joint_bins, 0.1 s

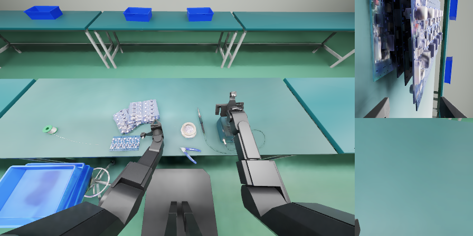R joints -6 9 0 -86 0 0 34, 608 -276 189, 84 -10 -53, -2 -99 16, 99. L joints 5 0 -16 48 98 -21 26, 559 171 47, 93 24 -29, 29 4 96, 43. Torso joints 0. Base. Camera 220 26 702, 50 -1 -87, 0 -100 1

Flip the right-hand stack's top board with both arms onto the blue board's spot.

128 128 128 128 128 128 128 252 129 128 128 126 128 128 128 112 128 128 128 128
